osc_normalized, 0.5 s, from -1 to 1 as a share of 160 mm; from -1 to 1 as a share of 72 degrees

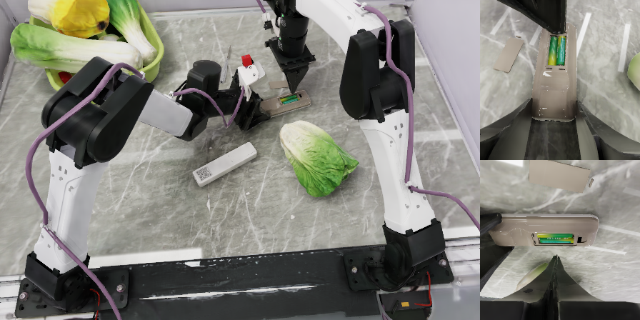R 426 -156 61, 1 1 -100, 26 -97 0, 0. L 396 -88 23, 30 -91 -29, -95 -31 0, 49. Camera -130 9 715, 48 -4 -87, -8 -100 0

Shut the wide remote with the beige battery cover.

[0.151, 0.012, -0.018, 0.019, -0.011, -0.499, -0.01, 0.000, 0.000, 0.000, 0.000, 0.000, 0.000, 0.21]
